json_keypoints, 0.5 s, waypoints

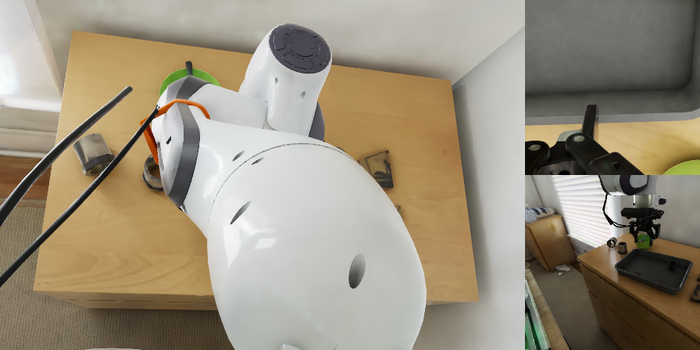R 576 -123 88, -1 0 -100, -18 98 0, 76. Camera 287 4 850, 32 -20 -93, 4 -97 23
{"arm": {"points": [577.1, -122.8, 207.7, 584.5, -169.9, 87.6, 567.4, -75.6, 87.9]}}

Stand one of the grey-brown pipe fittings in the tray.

{"arm": {"points": [557.1, 11.1, 212.4, 566.1, -35.7, 92.2, 547.0, 58.8, 92.6]}}
